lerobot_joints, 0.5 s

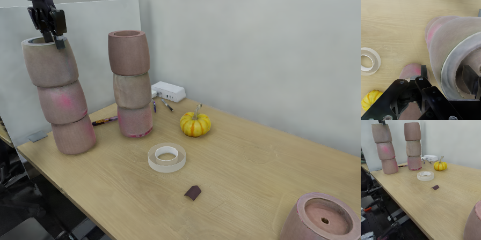R joints 8 -7 28 -103 3 99 35, 419 331 389, 1 0 -100, -1 100 0, 52. Camera 76 -368 556, 69 50 -52, 59 -81 0
{"j1.pos": 8.4, "j2.pos": -7.1, "j3.pos": 28.1, "j4.pos": -103.2, "j5.pos": 2.5, "j6.pos": 98.8, "j7.pos": 34.5, "grip.pos": 59}

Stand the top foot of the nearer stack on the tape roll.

{"j1.pos": 8.5, "j2.pos": -6.3, "j3.pos": 28.3, "j4.pos": -102.4, "j5.pos": 2.6, "j6.pos": 98.3, "j7.pos": 32.7, "grip.pos": 0}
